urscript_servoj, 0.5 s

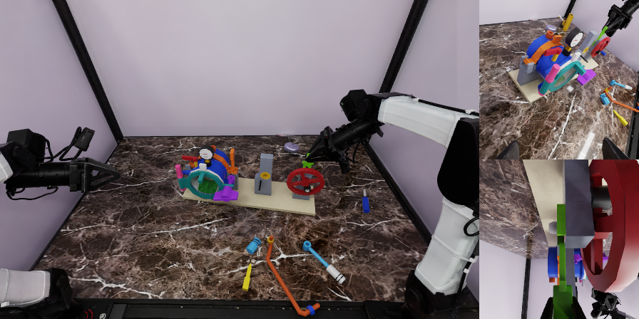R joints 15 105 91 -58 -42 115, 374 -217 178, 10 70 -71, -99 15 0, 13. L joints 18 68 53 -53 66 40, 264 323 221, 43 -82 -38, -72 -56 41, 71. Camera -173 -25 634, 76 3 -65, 2 -100 -2
servoj([0.2556, 1.8248, 1.5826, -1.0202, -0.7270, 2.0149]) # right
rq_move(219) # right
servoj([0.3212, 1.1796, 0.9225, -0.9189, 1.1581, 0.6901]) # left
rq_move(65) # left

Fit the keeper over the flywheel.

servoj([0.2599, 1.8260, 1.5739, -1.0046, -0.7281, 2.0238]) # right
rq_move(255) # right
rq_move(66) # left
